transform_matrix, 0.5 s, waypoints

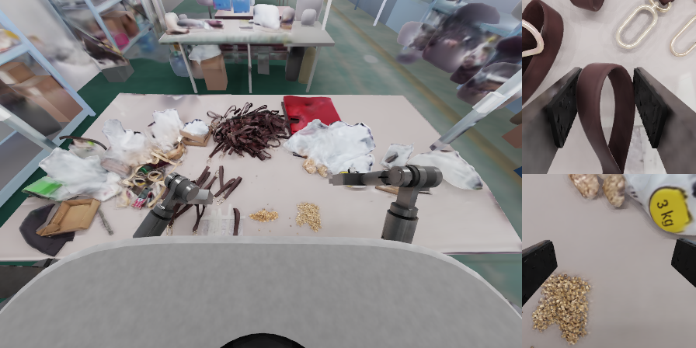R 481 -376 202, 50 1 -86, 1 -100 -1, 94. L 429 302 48, 17 0 -99, -3 -100 0, 37. Base. Head 0 55. Camera 64 3 846, 58 -1 -82, 1 -100 1
right matrix: 0.865 0.006 0.502 0.481 0.001 -1.000 0.009 -0.376 0.502 -0.008 -0.865 0.202; gripper: 0.094
left matrix: 0.986 -0.029 0.167 0.429 -0.029 -1.000 -0.002 0.302 0.167 -0.003 -0.986 0.048; gripper: 0.037
base: 0.000 0.000 0.000
head: 0.000 0.958

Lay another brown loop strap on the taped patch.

right matrix: 0.865 0.005 0.501 0.481 0.000 -1.000 0.010 -0.376 0.501 -0.008 -0.865 0.202
left matrix: 0.984 -0.032 0.174 0.431 -0.031 -0.999 -0.010 0.298 0.174 0.004 -0.985 0.037; gripper: 0.000
head: 0.000 0.956
